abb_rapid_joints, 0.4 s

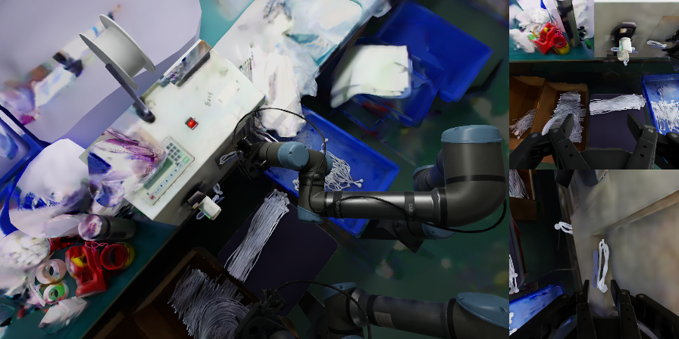R joints -55 -109 -96 -31 77 -51, 702 -10 146, 58 14 -80, 81 -18 56, 39. L joints -45 -54 -111 -85 72 40, 375 330 327, 49 0 -87, 1 -100 1, 87. Camera 477 189 1147, 14 -18 -97, -77 -64 0
T_ROB_R: MoveAbsJ [-54.8,-109.3,-96.2,-31.0,76.9,-50.8], vmax, fine, tool0;
T_ROB_R: g_MoveTo 39.2;
T_ROB_L: MoveAbsJ [-45.2,-53.6,-110.8,-84.6,71.5,40.1], vmax, fine, tool0;
T_ROB_L: g_MoveTo 87.1;

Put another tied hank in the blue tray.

T_ROB_R: MoveAbsJ [-55.4,-112.1,-95.0,-29.0,77.1,-51.0], vmax, fine, tool0;
T_ROB_R: g_MoveTo 0.0;
